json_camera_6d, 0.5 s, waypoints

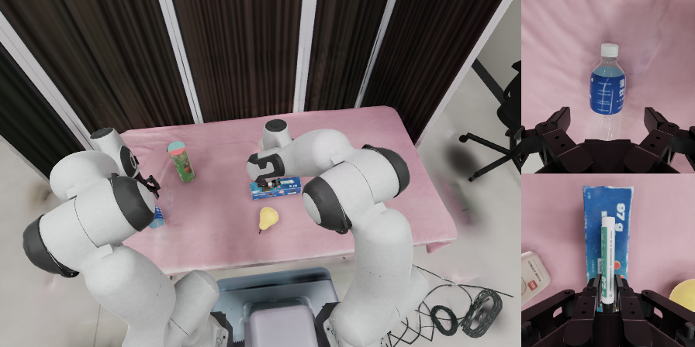R 56 31 1249, 2 56 83, 14 82 -56, 15. L -432 108 1156, 13 70 70, 87 -42 25, 85. Camera 1135, -3 -56 -83
{"right": {"position": [0.056, 0.031, 1.249], "rotation": [0.991, -0.125, 0.058, 0.135, 0.817, -0.560], "gripper": 0.015}, "left": {"position": [-0.432, 0.108, 1.156], "rotation": [-0.469, -0.579, 0.667, 0.873, -0.419, 0.250], "gripper": 0.085}}

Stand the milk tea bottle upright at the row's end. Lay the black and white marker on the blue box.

{"right": {"position": [0.056, 0.035, 1.253], "rotation": [0.990, -0.125, 0.059, 0.136, 0.817, -0.560], "gripper": 0.004}, "left": {"position": [-0.425, 0.150, 1.205], "rotation": [-0.427, -0.601, 0.676, 0.896, -0.383, 0.226], "gripper": 0.085}}
